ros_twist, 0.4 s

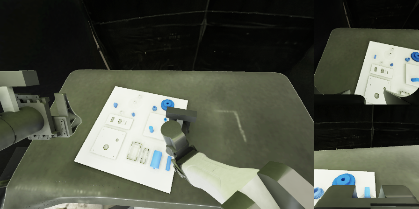R 440 -97 28, 94 -21 -25, -22 -98 1, 10. L 335 249 217, 73 0 -68, -1 -100 -2, 73. Camera 189 -28 543, 51 5 -86, 1 -100 -5

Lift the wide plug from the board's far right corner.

right_twist: {linear: {x: -0.006, y: 0.018, z: 0.041}, angular: {x: 0.00, y: -0.01, z: 0.00}}
right_gripper: {position: 0.000}
left_twist: {linear: {x: 0.069, y: -0.103, z: -0.022}, angular: {x: 0.02, y: 0.24, z: -0.12}}
left_gripper: {position: 0.030}
